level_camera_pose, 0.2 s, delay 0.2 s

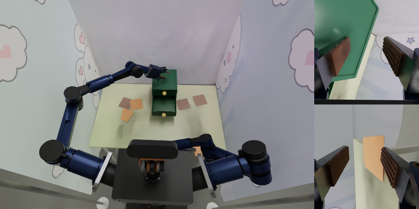R 223 1228 380, 90 43 -2, -43 90 1, 45. L 53 995 862, 68 65 35, 58 -76 29, 45. Camera 1282, -1 85 52, 100 1 0
R556807345590543498457590501045 L513749465568565535558424529045

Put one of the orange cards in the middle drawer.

R556810345590543498458591501045 L513749466568565535558424529045
